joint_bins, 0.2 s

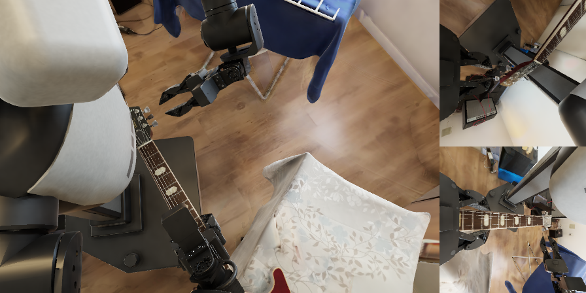R joints 9 -96 18 -148 -18 17 52, 180 -175 28, -20 45 -87, 90 43 2, 51. L joints 91 135 49 -109 34 5 -76, 132 169 -41, -82 -6 -57, -43 71 55, 24. Camera 241 -220 749, 4 30 -95, 99 -13 0

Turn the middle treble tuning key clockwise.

128 128 128 129 128 127 128 29 130 134 128 132 129 127 124 66
